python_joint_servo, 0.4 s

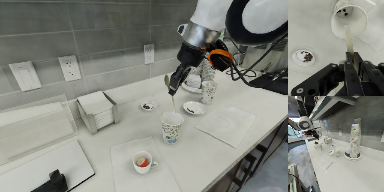R joints 14 -12 6 -142 1 150 3, 502 184 222, 31 12 -94, -29 96 3, 10. Camera 231 544 447, 67 -56 -48, -66 -75 -3
arm.servo_j([0.251, -0.213, 0.100, -2.486, 0.025, 2.619, 0.059])
arm.gripper.move(0.010)

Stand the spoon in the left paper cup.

arm.servo_j([0.244, -0.171, 0.131, -2.454, -0.034, 2.652, 0.113])
arm.gripper.move(0.000)
